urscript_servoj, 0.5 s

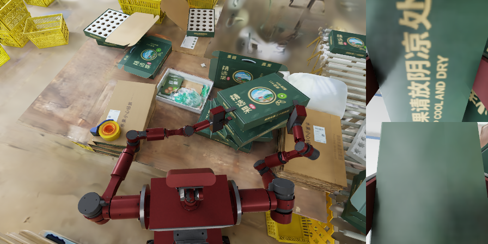R joints 132 -74 -42 -124 24 95 57, 503 -640 452, 95 -27 -17, -20 -6 -98, 66. L joints 10 105 7 -67 33 16 -39, 492 -289 427, 37 -93 -1, -21 -8 -98, 65. Camera -113 31 1389, 50 -2 -86, -5 -100 0
servoj([2.3050, -1.2985, -0.7345, -2.1667, 0.4117, 1.6615, 0.9958]) # right
rq_move(72) # right
servoj([0.1714, 1.8292, 0.1217, -1.1694, 0.5759, 0.2858, -0.6892]) # left
rq_move(74) # left

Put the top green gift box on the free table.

servoj([2.3275, -1.4321, -0.9415, -2.3268, 0.2624, 1.7169, 1.0559]) # right
rq_move(183) # right
servoj([0.2122, 1.5637, 0.1554, -1.5874, 0.5766, 0.5223, -0.5922]) # left
rq_move(187) # left
